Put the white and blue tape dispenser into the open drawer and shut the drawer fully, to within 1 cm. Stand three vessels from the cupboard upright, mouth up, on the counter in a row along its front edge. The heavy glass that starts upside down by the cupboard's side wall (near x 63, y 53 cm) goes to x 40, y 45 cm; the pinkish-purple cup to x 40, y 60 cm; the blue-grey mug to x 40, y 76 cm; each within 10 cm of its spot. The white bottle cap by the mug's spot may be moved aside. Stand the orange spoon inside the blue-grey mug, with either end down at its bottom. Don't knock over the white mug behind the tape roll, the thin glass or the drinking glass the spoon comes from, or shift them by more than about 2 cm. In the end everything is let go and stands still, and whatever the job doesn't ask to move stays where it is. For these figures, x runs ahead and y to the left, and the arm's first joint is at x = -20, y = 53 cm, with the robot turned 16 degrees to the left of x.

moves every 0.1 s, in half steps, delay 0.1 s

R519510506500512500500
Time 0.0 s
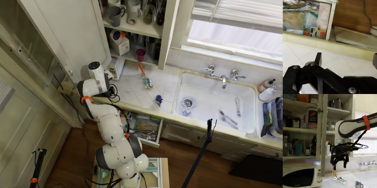C563 R436793397501600498400501508088e475718286

R537522511500526500500
R575544521500550500500
R603560532502568499500
R622572538502582499500
R630578541504588498500
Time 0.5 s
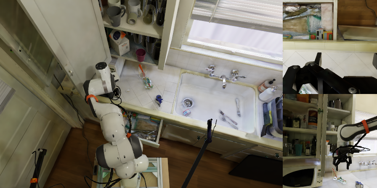C563 R449800400500600496407502537088e476718287

R630578541504590498500
R629578539504590498500
R627576540503590496500
R627576540503590496500
R628576542503590496500
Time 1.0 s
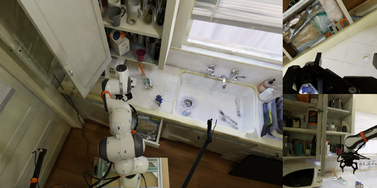C563 R472814407498600497438501578088e478718292

R629578543503590496500
R630578542502590495500
R630578542502590495500
R630576545503592496500
R630574547501592497500
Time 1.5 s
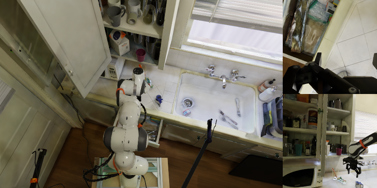C563 R496829413498600498491501600088e482720302

R632574550501590497500
R632574555501590497500
R634574559501590497500
R632576559501590497500
R620568557501582497500
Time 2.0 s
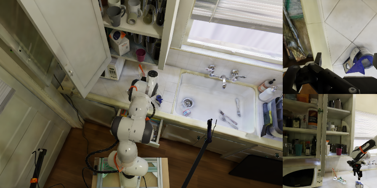C563 R524844419499600499552501585088e490726316

R604562553502574499500
R575544548502556499500
R552528541503540501500
R526512534504526503500
R512502528504516503500
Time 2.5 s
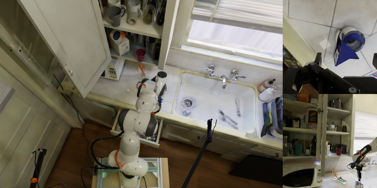C563 R539854423501600498577500563088e496733327

R504496521504510503500
R502496517504506503500
R500496513504506503500
R500496513504504503500
R501498511
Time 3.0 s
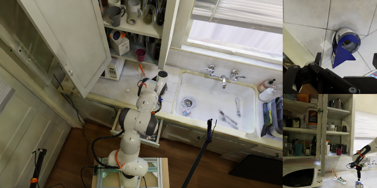C563 R539854425500600499579500561088e496734328

R502500508
R502502504
hold
hold
hold
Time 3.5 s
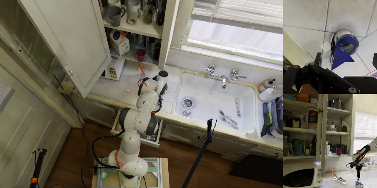C563 R539854426500600500580500560088e496734328

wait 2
R500518500
R503536501500496500500
R503558501
R502574499500492500500
R502578499500492500500
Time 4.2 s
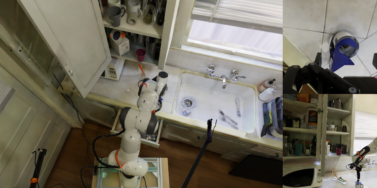C563 R539858427500600500580500560088e497736330

R499576498500492500500
R498560496500494500500
R496544496
R494524496
R495508498
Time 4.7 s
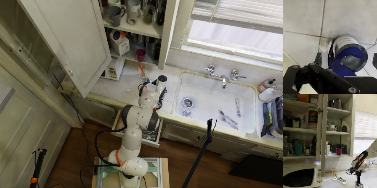C563 R540871427501600500579500561088e499741336

R495500498
R493498499
R494498496
R494498496
R494498496
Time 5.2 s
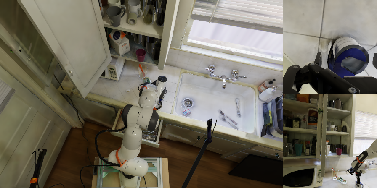C563 R540872427501600500578499562088e499741336

R494498496
R494498496
R494498496
R496498496
R497498495
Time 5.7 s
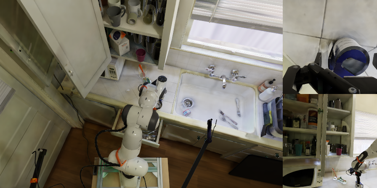C563 R540872427501600500577500563088e499741336

R498496496
R498496496
R499494498
R499496498
hold
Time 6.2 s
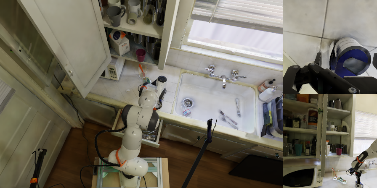C563 R539871426501600500577499563088e499741336

hold
hold
hold
hold
R502500499500500500460
R501500502500500500460
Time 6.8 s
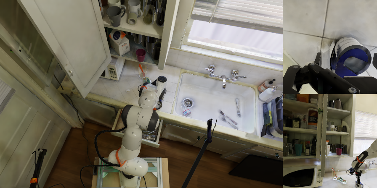C563 R539871426500600500578500563086e499740336

R500500500500500500460
R500500500500500500460
R500500500500500500460
R500502500500500500460
R500502500500500500460
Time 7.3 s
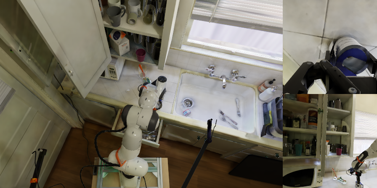C563 R539871426500600500578500563061e499740335

R500502500500500500460
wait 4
R500478500
R500454500
R486418489498488501490
R472390476498476501490
R443400448496450502490
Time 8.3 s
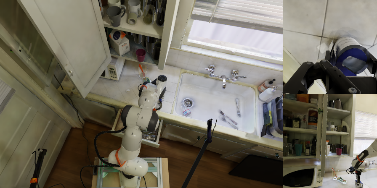C563 R539866427500600502576499565061e498738333

R420422424496430500490
R403458403495416498490
R400482393494410496490
R402494392497406495490
R407498399499406494490
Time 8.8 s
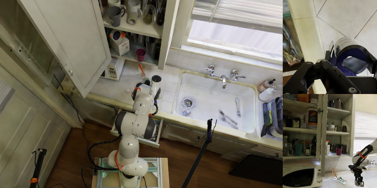C563 R521856415497600500534501594061e491728319

R411498401501404493490
R411494406501404493490
R410494408504404494490
R411492410504404494490
R409498411504406494490
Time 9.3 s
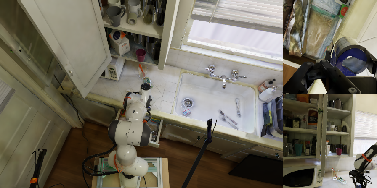C563 R502858398497600499474500596061e485722307

R409504411504406494490
R417532423504414496490
R427558434503424496490
R452594457503446496490
R473620478501464497490
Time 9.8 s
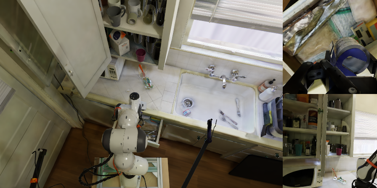C563 R486866384499600500430499571061e481721303

R490642498501480497490
R496658511499488498490
R500666518497494499490
R502672521
R503660528
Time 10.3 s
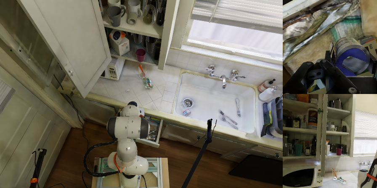C563 R484890380499600500424499565061e484729322

R503652530
R503628530
R505608529
R504586527
R505568524
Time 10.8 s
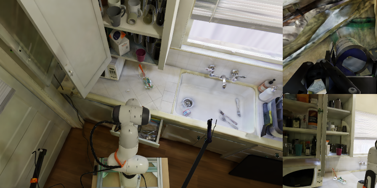C563 R484911381498600499424499565061e486743341

R504546522
R506530521
R505520520
R507514519
R505512515
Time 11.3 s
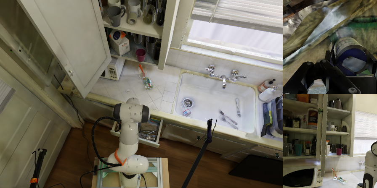C563 R484916382498600499424499565061e486749346

R505512515
R504510512
R502508508
R502506504
hold
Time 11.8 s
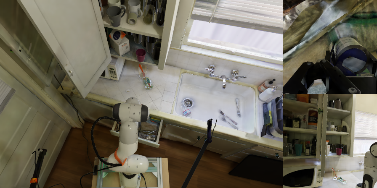C563 R484917384500600500424500565061e485750347

hold
hold
hold
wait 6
R499496498500500500515
R499496498500500500515
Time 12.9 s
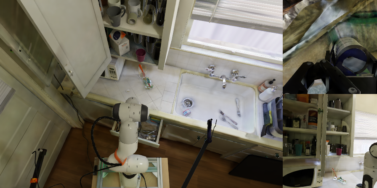C563 R485918384500600499424500565061e485750347

R499496498500500500515
R499496498500500500510
R499472498
R498450496
R496412491500500500460
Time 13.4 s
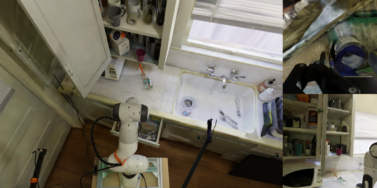C563 R485916385500600501424500565076e484747345

R492382484498500501460
R476356474496498502460
R463342465496498502460
R430370430495486503460
R402402397492476502460
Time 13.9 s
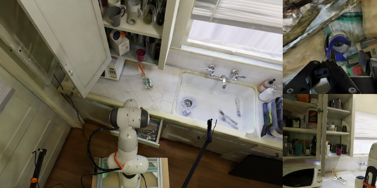C563 R480895384500600501422499562036e483734330

R381444367490468503464
R373470357488462504473
R371482356488460504483
R373486365488458504492
R388506382490460503500
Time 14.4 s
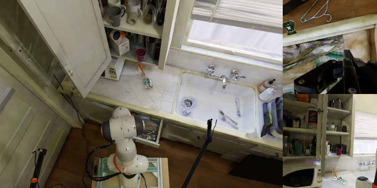C563 R455889360498600495409500542000e476725316

R401524395493462504500
R434564430495476503500
R458598461497486504500
R482620487496494502500
R495632503
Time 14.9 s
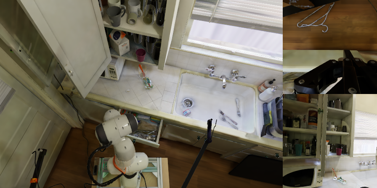C563 R442896346498600493403499526000e468728320

R503606528
R506576548
R505548555
R508526556
R510516551
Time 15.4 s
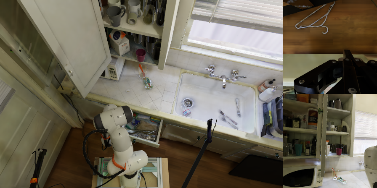C563 R443908351498600492404500527000e462738333

R515514544
R518514549502498499500
R519512562507498496500
R527512594521498494500
R535512624533496490500
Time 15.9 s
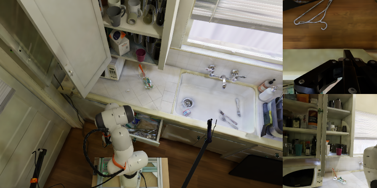C563 R445908358498600495404500528000e461740335

R537512647543496488500
R539514659547498486500
R541514667550500484500
R542514671552498483500
R540514661548496485500
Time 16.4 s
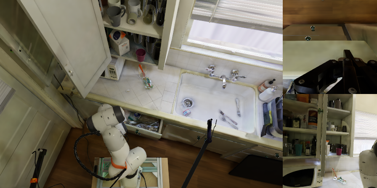C563 R451908378504598518404499528000e449745334

R538512649544496485500
R534512628531496487500
R529512613520496490500
R527510594512496492500
R525508581508496494500
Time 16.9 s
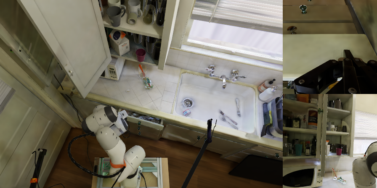C563 R455908399509593537404499528000e439755337

R521508561506496495500
R518508545504496496500
R513508531502496495500
R512508525
R512508523
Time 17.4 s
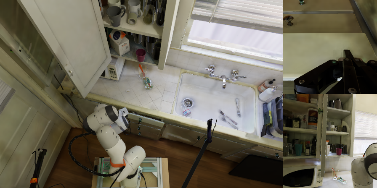C563 R457908404509592539404498528000e440756339

R512508523
R511508521
R511508517
R507506510
R505504506
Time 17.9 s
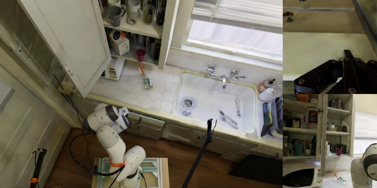C563 R457909406510592539403500525000e440757340

R504500507
R504498507
R501496506
R501496506
R501496506
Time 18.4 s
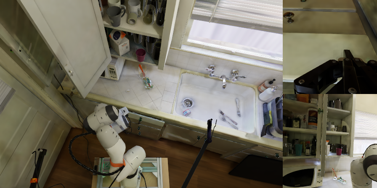C563 R458910406511592538403501526000e440758340

R501496506
R501496506
R501496506
R501496506
R496494484498502501500
R490492462493502504500
R482478428487500504500
R474464394479498506500
R483414390473492509500
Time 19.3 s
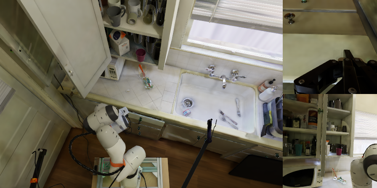C563 R458910404511592537403501526000e442756339

R495366400469484509500
R511324419470478511500
R522298431470476511500
R530290443472476512500
R529294450477476512500
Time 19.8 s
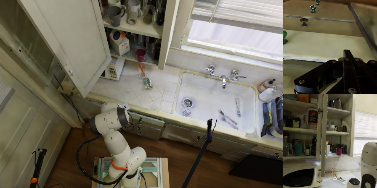C563 R461889399508597522402504518000e459735327

R533308477483482511540
R538326499488488508540
R543350532494498505540
R546370562496504502540
R550384582500508500540
